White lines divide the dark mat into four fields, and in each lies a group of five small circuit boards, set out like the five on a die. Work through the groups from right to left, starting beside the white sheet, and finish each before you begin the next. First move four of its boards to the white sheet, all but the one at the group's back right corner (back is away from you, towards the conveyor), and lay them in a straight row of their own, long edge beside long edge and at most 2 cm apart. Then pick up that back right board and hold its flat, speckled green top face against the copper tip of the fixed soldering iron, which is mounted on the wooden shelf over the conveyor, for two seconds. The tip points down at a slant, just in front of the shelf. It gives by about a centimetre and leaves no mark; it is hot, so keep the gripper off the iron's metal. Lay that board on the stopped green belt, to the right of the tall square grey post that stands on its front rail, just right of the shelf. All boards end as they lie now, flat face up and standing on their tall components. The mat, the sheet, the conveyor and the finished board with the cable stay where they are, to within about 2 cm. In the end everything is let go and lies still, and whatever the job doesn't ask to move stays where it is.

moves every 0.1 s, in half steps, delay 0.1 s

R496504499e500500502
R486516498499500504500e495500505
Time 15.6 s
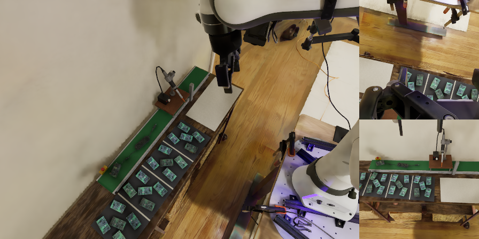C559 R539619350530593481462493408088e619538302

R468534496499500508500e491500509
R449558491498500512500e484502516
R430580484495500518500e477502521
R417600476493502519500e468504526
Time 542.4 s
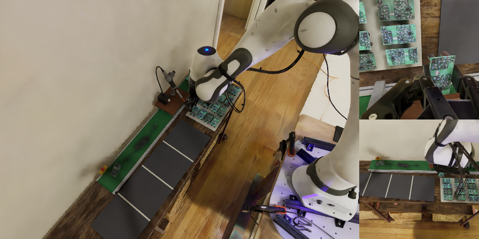C559 R516723398488599492439487422033e588575358

R484502514
R491498507
R498496502
R502494498
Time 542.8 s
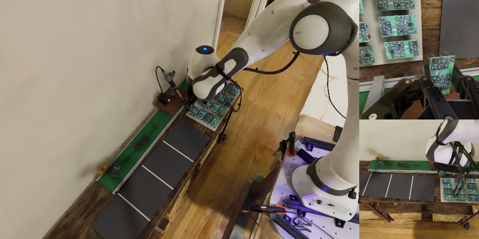C559 R513724401487599492439485422033e587577359

R503494496
R505494497
R505494497
R506494499
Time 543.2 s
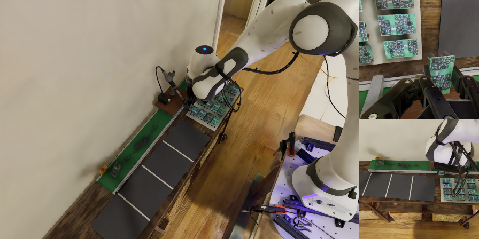C559 R513724400486599492439485422033e587577359

R506494499
R506494499
R506494499
R506496499
R506496499
R507498497
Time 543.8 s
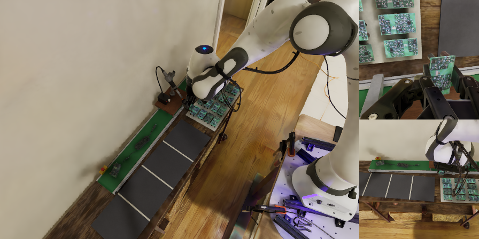C559 R512724401486599492439485422033e587577359

R507500497
R505500497
R502500498
hold
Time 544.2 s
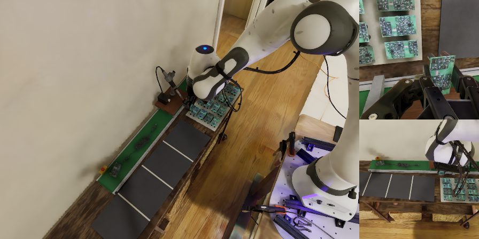C559 R513723400487599492439486422033e587576359

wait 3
R495494503
R493488505
R491484507
R489480507
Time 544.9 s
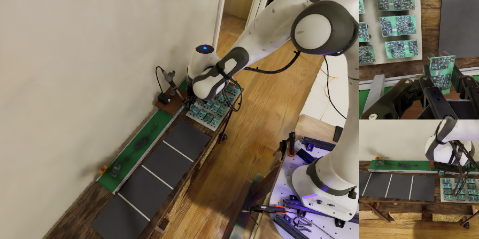C559 R513723400487599492439486422033e587576358

R489480507
R489482505
R490488503
R490490503
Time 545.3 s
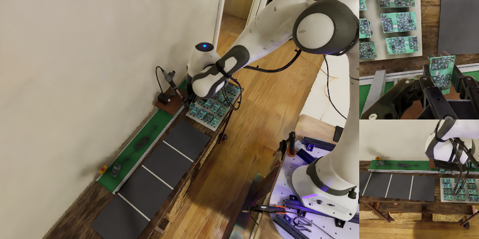C559 R513721401487599493439486422033e587575357

R492492503
R492492503
R492492503
R489492505
R490494503
R492496503
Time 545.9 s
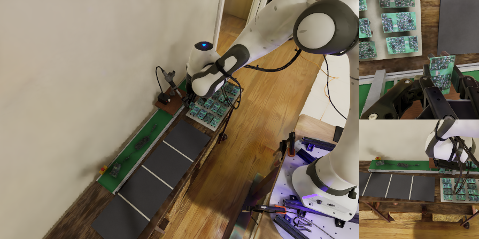C559 R512720401488599492439486422033e587574357

R494498501
R496500501
R496502501
hold
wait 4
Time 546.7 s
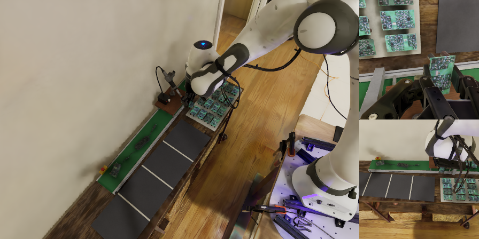C559 R511719401487599492439486422033e587574357

hold
R500504502
R500504502
R500504502
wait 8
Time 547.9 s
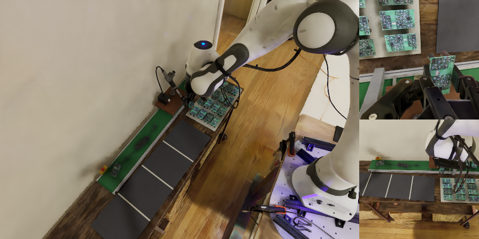C559 R511719401487599492439486422033e588575358

R511512492
R525522483
R543524496
R561522509
R576512533500500498490
R586504551
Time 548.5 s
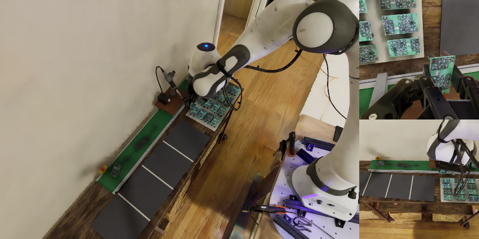C559 R516722404486599492437485424033e590576360

R587500557501498496490
R583496558499498496490
R577492557497498493490
R570490558495498493490
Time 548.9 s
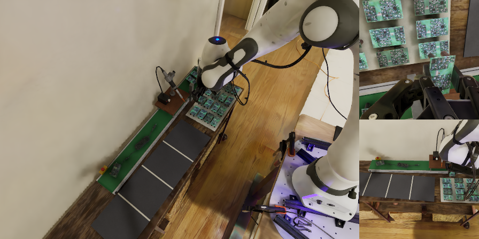C559 R526722413486599493435486425033e595576362

R551492540495498495490
R544494545497498495490
R539494550495498495490
R542494562495498495490
